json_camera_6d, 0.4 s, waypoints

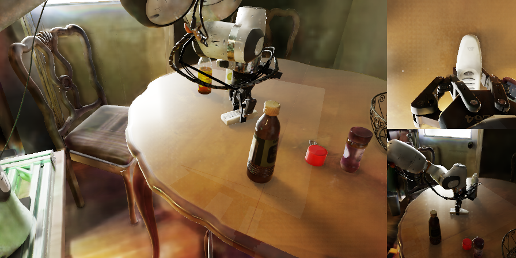R 157 -46 919, -1 83 56, 36 53 -77, 49. Camera 485, 0 -83 -55
{"arm": {"position": [0.157, -0.046, 0.919], "rotation": [0.934, -0.194, 0.300, 0.357, 0.525, -0.772], "gripper": 0.049}}

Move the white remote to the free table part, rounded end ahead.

{"arm": {"position": [0.157, -0.046, 0.918], "rotation": [0.934, -0.194, 0.301, 0.358, 0.523, -0.773], "gripper": 0.015}}
